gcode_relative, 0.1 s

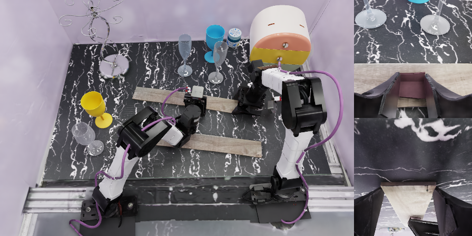R 373 -224 12, 4 16 -99, -96 27 0, 69. L 412 -64 34, 94 -31 -15, -31 -95 6, 36. Camera -174 47 962, 47 -1 -88, -8 -100 -3

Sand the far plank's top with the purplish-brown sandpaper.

T1 G91 G1 X0.0 Y0.0 Z0.0 A0.0 B0.0 C0.0 S50.1
T2 G91 G1 X-2.0 Y-7.1 Z-0.2 A-0.1 B0.0 C-1.4 S0.0
